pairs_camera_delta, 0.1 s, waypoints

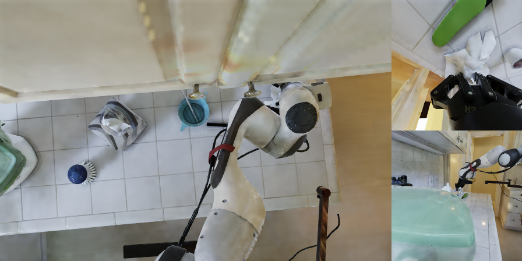R 304 -138 1025, 21 -31 92, -84 -54 1, 32. Camera 1058, 1 -7 -100

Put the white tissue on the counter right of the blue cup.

position x=+0 y=+2 z=+0 rotation rx=-0.2 ry=+0.1 rz=+0.1 grip=+39
